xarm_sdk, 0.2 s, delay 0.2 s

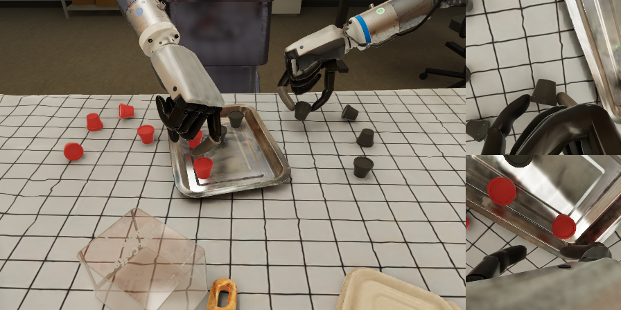R 453 -40 60, 6 -11 -99, 69 72 -4, 38, tips 0 94 120, -10 128 143, -23 81 103, -33 82 79, -50 83 72. L 326 166 53, 10 -3 -99, -17 -99 2, 29, tips 15 93 117, 37 118 140, 35 78 87, 45 82 71, 57 85 57. Camera 863 31 362, -79 1 -62, 0 100 1
right.set_servo_cartesian([453.2, -40.0, 60.0, -177.6, 6.8, 136.5])
right.set_gripper_position(302)
right.move_thumb(0.0, 94.1, 120.3)
right.move_index(-9.8, 127.6, 143.2)
right.move_middle(-23.1, 80.6, 103.0)
right.move_ring(-33.1, 82.2, 78.9)
right.move_little(-50.0, 83.2, 71.6)
left.set_servo_cartesian([326.3, 165.8, 53.3, 179.1, -6.0, -9.5])
left.set_gripper_position(241)
left.move_thumb(15.5, 92.8, 117.4)
left.move_index(37.4, 117.8, 140.3)
left.move_middle(35.1, 78.0, 87.2)
left.move_ring(44.7, 82.4, 70.7)
left.move_little(56.9, 84.7, 57.0)

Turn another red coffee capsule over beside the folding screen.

right.set_servo_cartesian([446.2, -80.7, 63.0, -170.8, -5.9, 117.1])
right.set_gripper_position(359)
right.move_index(-9.8, 127.5, 143.2)
left.set_servo_cartesian([331.2, 105.4, 62.3, 171.7, 8.9, 7.8])
left.set_gripper_position(84)
left.move_thumb(15.5, 92.8, 117.6)
